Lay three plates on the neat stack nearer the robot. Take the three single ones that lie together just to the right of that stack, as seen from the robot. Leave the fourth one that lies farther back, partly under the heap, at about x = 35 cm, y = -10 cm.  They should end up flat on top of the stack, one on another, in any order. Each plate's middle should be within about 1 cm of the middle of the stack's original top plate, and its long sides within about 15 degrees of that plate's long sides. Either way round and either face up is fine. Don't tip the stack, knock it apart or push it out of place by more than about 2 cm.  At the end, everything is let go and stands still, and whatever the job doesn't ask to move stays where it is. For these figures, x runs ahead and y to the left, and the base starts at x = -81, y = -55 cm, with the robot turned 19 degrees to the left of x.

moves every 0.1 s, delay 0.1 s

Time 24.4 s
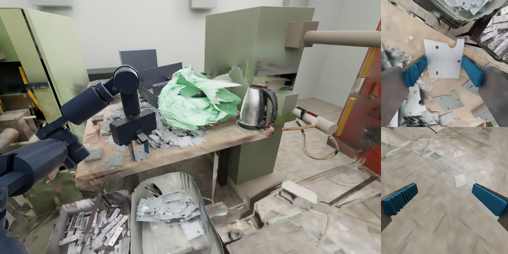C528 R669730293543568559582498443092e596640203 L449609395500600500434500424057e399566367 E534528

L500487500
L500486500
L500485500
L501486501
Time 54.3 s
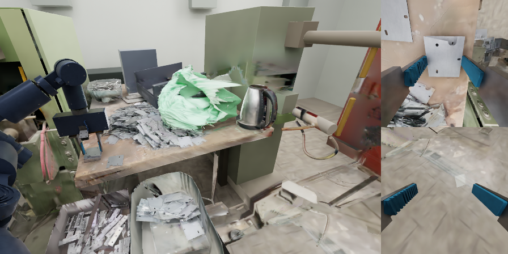C528 R669730293543568560582498442092e596640203 L403605396500600499405500469057e365558349 E534528

L500500500500500500513e498495498
hold
hold
hold
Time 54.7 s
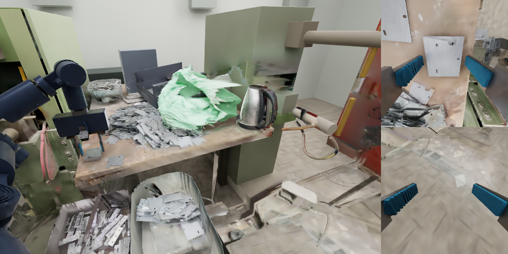C528 R669730293543568560582498442092e596640203 L403605396500600500405500469070e364557349 E534528

hold
L500496500
L500492500
L500488500
L500486500
L500489500
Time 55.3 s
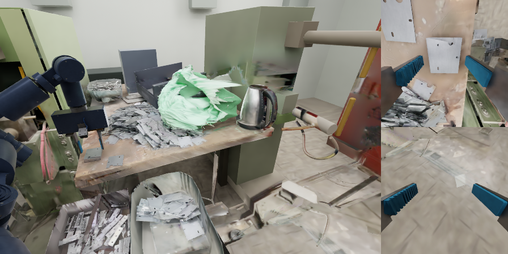C528 R669730293543568560582498442092e596640203 L403601396501600500405500470070e365557350 E534528

L501495500
hold
hold
hold
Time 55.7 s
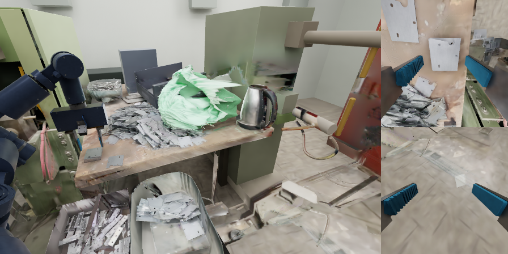C528 R669730293543568560582498442092e596640203 L403600396501600500405501470070e367557351 E534528

L515501496e506501505
L549503486500504500500e520503515
L570502475500508500500e531502522
L556499477500507500500e526500517
L523498490500503500500e512499507
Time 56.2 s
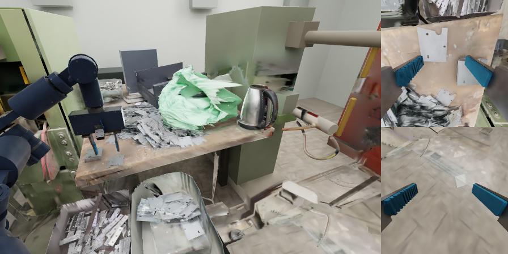C528 R669730293543568559582498442092e596640203 L426601388500600499403500477070e375558357 E534528

L504499498
hold
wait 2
L500506500
L499511499
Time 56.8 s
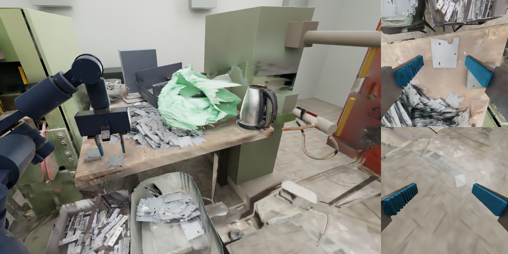C528 R669730293543568560582498442092e596640203 L427601387500600499403500477070e376558358 E534528

L499513499
L500514500
L500510500
L499507500e499509500
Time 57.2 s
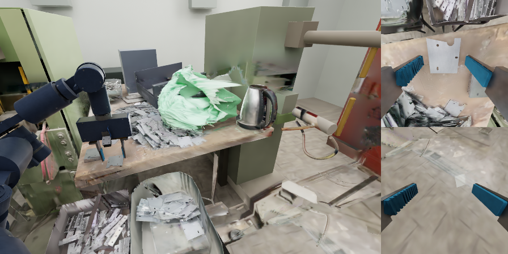C528 R669730293543568560582498442092e596640203 L427607387500600499403500477070e375560357 E534528

L499508500e499510500
L500507500
L500504500
L500502500
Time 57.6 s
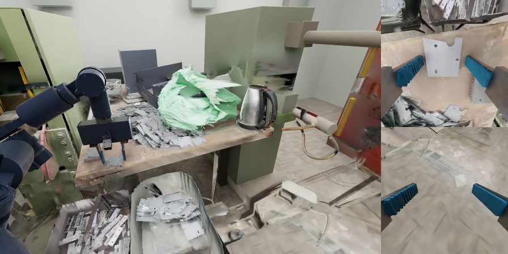C528 R669730293543568560582498442092e596640203 L427610387500600499403499477070e375562357 E534528

L500502500
hold
L500501500
L500501500501500500481
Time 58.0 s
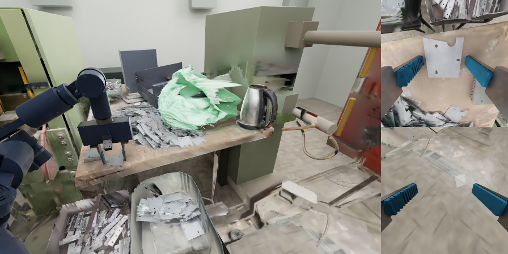C528 R669730293543568560582498442092e596640203 L427610387500600500403500477070e374562357 E534528

L500500500501500500481
L499500500500500500493
L499500500500500500494
L500500500500500500494
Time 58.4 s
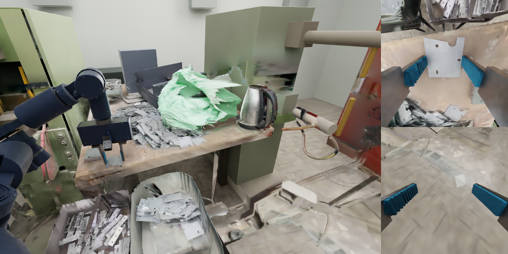C528 R669730293543568560582498442092e596640203 L427610387500600501403500477057e374562356 E534528

L500500500500500500494
L500497500500500500504
L500493500
L500489500
L500486500
L501485500
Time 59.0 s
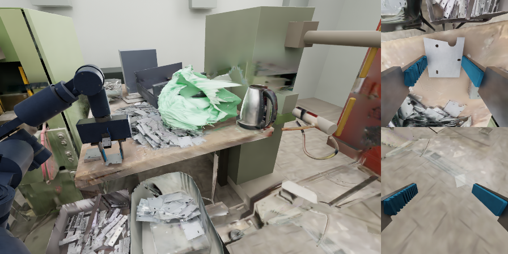C528 R669730293543568560582498442092e596640203 L426606388500600501403500476057e375561357 E534528

L501486500
L500486500
L500491500
L500497500
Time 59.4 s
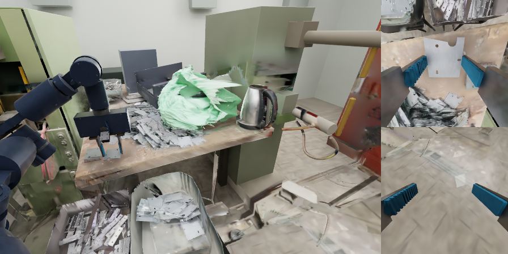C528 R669730293543568560582498442092e596640203 L427601388500600501403500477057e377560358 E534528

hold
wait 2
L495500503
L490500506499499500500
L488500507
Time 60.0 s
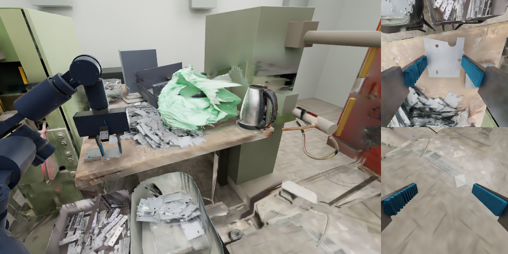C528 R669730293543568560582498442092e596640203 L425601388500600500403500477057e376559358 E534528

L489501507
L489501507
L489501507500498500500
L489500507
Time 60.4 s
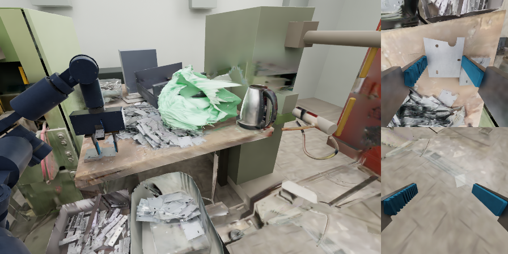C528 R669730293543568560582498442092e596640203 L420601391500600499403500476057e374559356 E534528

L489500507
L494500504
L494500503
L492501505500499500500
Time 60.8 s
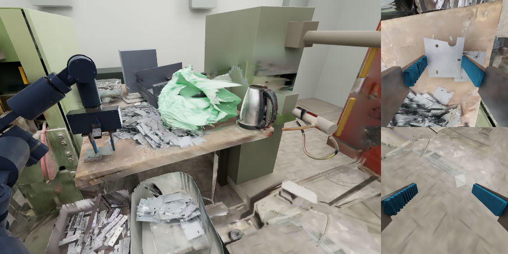C528 R669730293543568560582498442092e596640203 L416602393500600499403500475057e372559355 E534528

L492501505
L493500504
L493500504500499500500
L494500504
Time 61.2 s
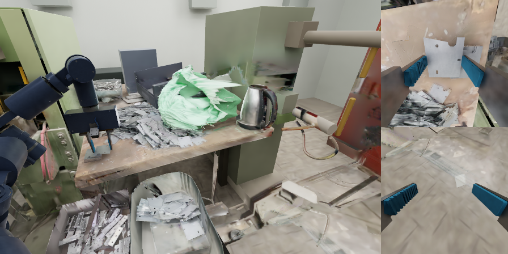C528 R669730293543568560582498442092e596640203 L413602395500600499404500473057e371558354 E534528

L496500503
L496500502
L496500503
L496500503e501503501
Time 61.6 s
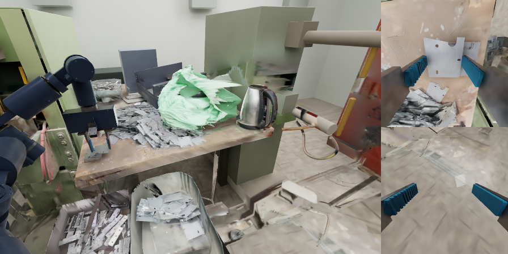C528 R669730293543568560582498442092e596640203 L411602396500600499404500473057e371558354 E534528

L496500502500499500500
L497500502
L497500502
L497500501
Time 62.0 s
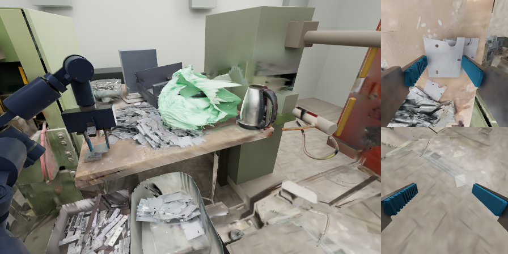C528 R669730293543568560582498442092e596640203 L410602398500600499404500472057e371559354 E534528

L498500501
L498500502
L498500502
L498500501
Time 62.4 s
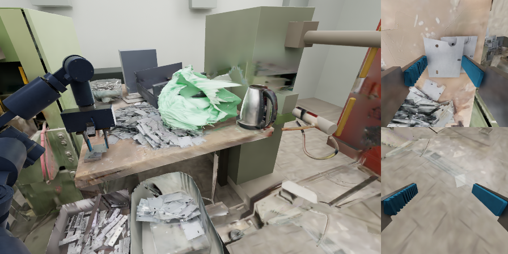C528 R669730293543568560582498442092e596640203 L409603398500600499404500472057e371559354 E534528

L498499501
L498499501
L498500501500499500500
L498500501
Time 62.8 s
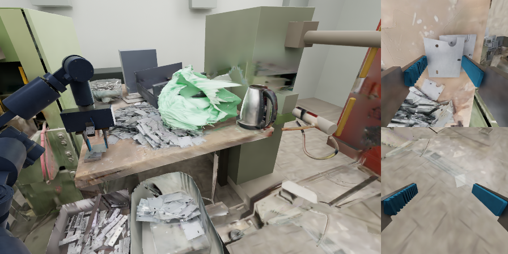C528 R669730293543568560582498442092e596640203 L408603398500600499404500472057e370559354 E534528

L498500501
L498500502
L498500502
hold
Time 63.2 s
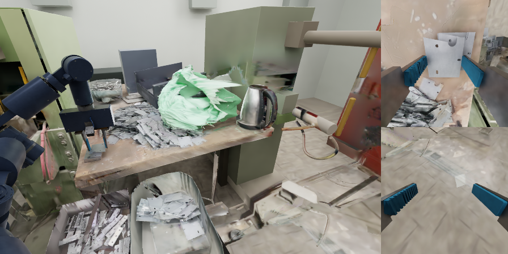C528 R669730293543568560582498442092e596640203 L407603399500600499404500472057e370559354 E534528

hold
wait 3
L495500496
L490501493
L493501495500499501500
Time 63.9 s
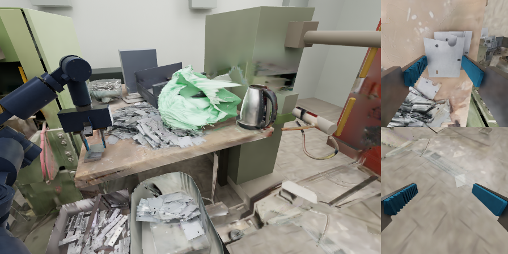C528 R669730293543568560582498442092e596640203 L405603398500600499404500471057e368558352 E534528

L494503496
L493504495
L495504496
L498504498
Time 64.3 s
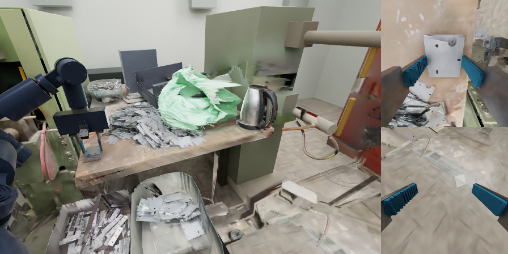C528 R669730293543568560582498442092e596640203 L402604396499600499405499470057e365557349 E534528

L499502499500500500514
L500501500500500500513
hold
hold
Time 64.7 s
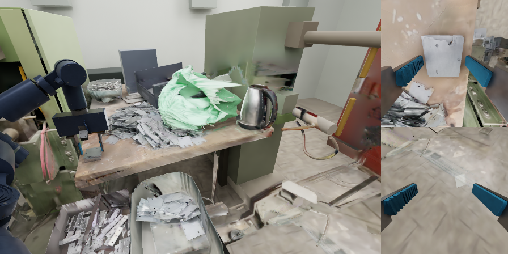C528 R669730293543568560582498442092e596640203 L402605396499600499405499470070e364557349 E534528

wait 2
L500495500
L500491500
L500489500
L500486500
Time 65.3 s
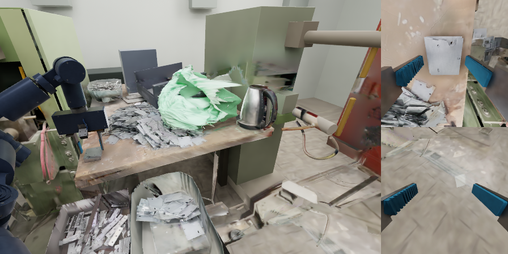C528 R669730293543568560582498442092e596640203 L403602396500600500404500470070e365557350 E534528

L501485500
L501488500
L500488500
L500486500
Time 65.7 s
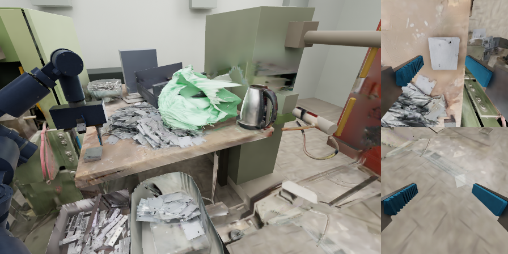C528 R669730293543568560582498442092e596640203 L403597396500600500404500470070e367556351 E534528

L501485500
L501485500
L500491501
L500497501
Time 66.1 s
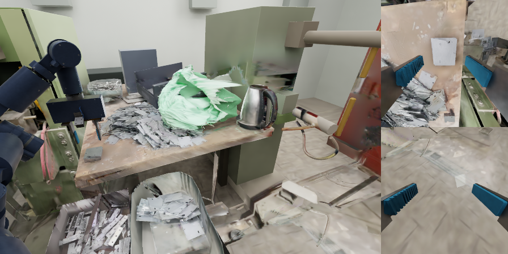C528 R669730293543568560582498442092e596640203 L403592396500600500404500470070e370555353 E534528

hold
hold
hold
hold
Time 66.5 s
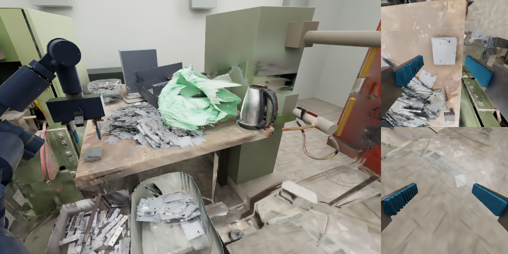C528 R669730293543568560582498442092e596640203 L403591396500600500404500471070e370555353 E534528

hold
hold
hold
hold
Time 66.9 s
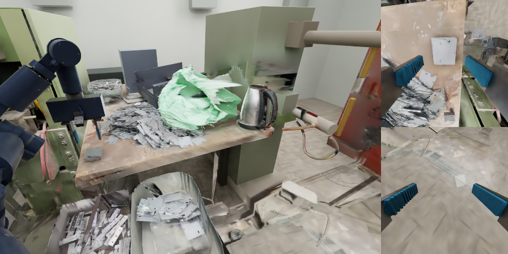C528 R669730293543568560582498442092e596640203 L403591396500600500404500471070e370555353 E534528

hold
hold
hold
hold
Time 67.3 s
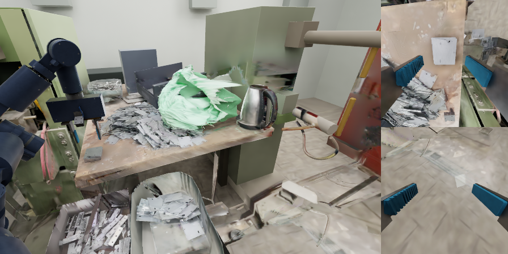C528 R669730293543568560582498442092e596640203 L403591396500600500404500471070e370555353 E534528

done
